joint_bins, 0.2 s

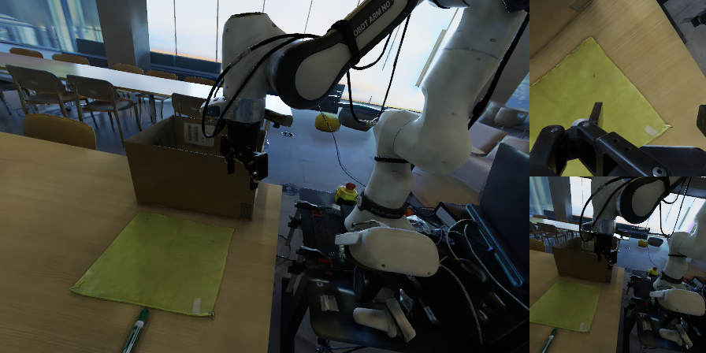R joints 17 -10 0 -143 -2 131 -34, 418 117 290, -5 -6 -100, -79 62 1, 88. Camera 342 579 585, 4 -86 -50, -98 -13 14

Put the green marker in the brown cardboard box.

134 153 136 148 127 136 118 254
